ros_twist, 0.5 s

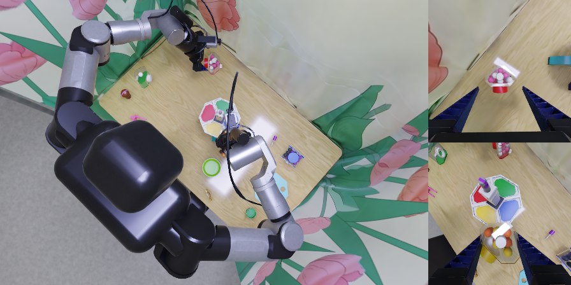R 322 -86 159, 17 38 -91, 82 -56 -8, 67. L 520 220 86, 32 -39 -86, -77 -64 0, 102. Camera 157 -153 1235, 9 8 -99, 68 -73 0

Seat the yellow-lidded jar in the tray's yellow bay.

right_twist: {linear: {x: -0.035, y: 0.087, z: -0.020}, angular: {x: 0.01, y: 0.03, z: 0.19}}
right_gripper: {position: 0.026}
left_twist: {linear: {x: 0.000, y: 0.000, z: 0.000}, angular: {x: 0.00, y: 0.00, z: 0.00}}
left_gripper: {position: 0.103}
